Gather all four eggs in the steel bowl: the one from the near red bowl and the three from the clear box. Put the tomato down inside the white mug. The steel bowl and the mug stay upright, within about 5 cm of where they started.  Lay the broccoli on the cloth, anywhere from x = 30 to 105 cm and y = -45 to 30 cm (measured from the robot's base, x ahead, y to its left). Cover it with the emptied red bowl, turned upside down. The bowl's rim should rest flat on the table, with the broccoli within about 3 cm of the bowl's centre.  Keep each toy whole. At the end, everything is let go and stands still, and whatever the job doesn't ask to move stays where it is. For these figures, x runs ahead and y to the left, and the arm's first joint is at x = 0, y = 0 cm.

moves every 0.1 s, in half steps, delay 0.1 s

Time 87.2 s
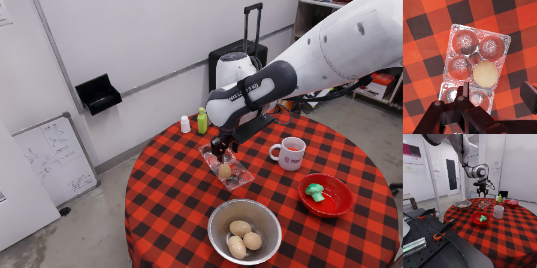C540 R515658414498600500426498433066e582535331

R491528519499496494500
R492528515
R495526511
R497524508
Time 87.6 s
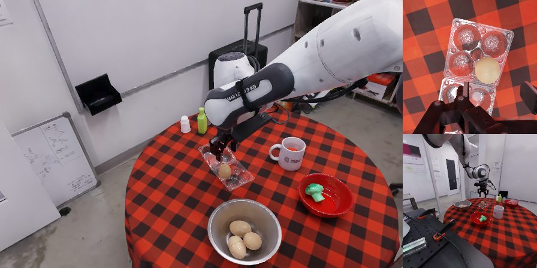C540 R514658416498600500427499432066e582538332

R497522506
R497522506
R495518507
R491510507
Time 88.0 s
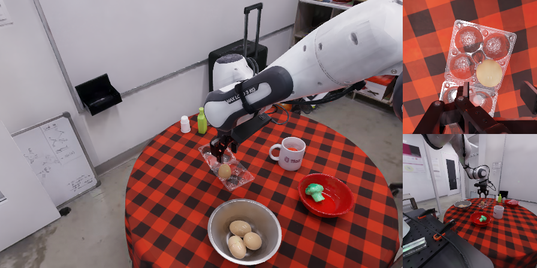C540 R515661416500600499428500431066e582540333

R491502507
R492494503
R494492501
R498494498
